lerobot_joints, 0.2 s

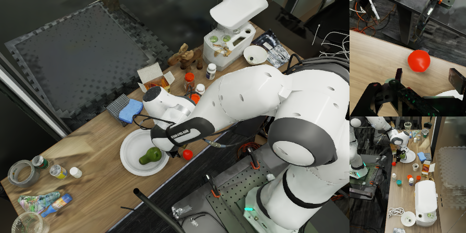R joints 17 9 10 -139 -3 126 0, 344 176 74, -34 -17 -93, -48 88 1, 71. Camera 55 379 1046, 40 -23 -89, -50 -87 -1
{"j1.pos": 16.8, "j2.pos": 9.2, "j3.pos": 10.0, "j4.pos": -139.0, "j5.pos": -2.6, "j6.pos": 125.6, "j7.pos": -0.1, "grip.pos": 85}

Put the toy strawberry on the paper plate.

{"j1.pos": 16.8, "j2.pos": 9.1, "j3.pos": 9.6, "j4.pos": -139.3, "j5.pos": -2.7, "j6.pos": 123.7, "j7.pos": 0.5, "grip.pos": 86}
